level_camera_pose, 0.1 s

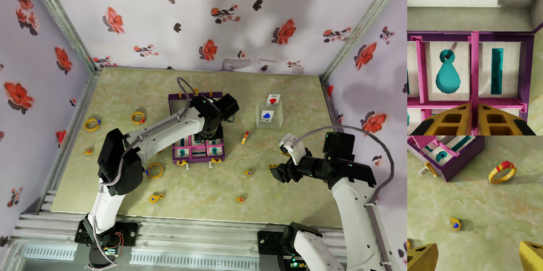R 251 635 248, -51 72 47, 68 1 73, 65. L 20 685 364, 0 96 28, 100 -2 7, 4. Camera 784, 1 88 47, 100 -1 0
R563659312449572547568501573065 L505671341500596528600498507004

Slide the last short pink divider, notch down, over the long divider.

R563659312449572547568501573066 L505674341498596527600500507000
